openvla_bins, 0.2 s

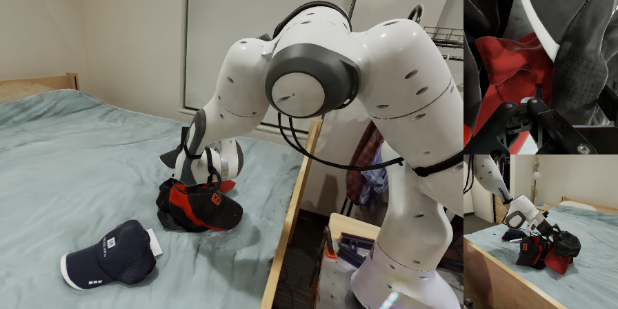R -107 21 969, -25 29 92, 2 -95 31, 60. Camera 565, 9 -91 -41

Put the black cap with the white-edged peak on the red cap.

128 128 128 128 128 128 74
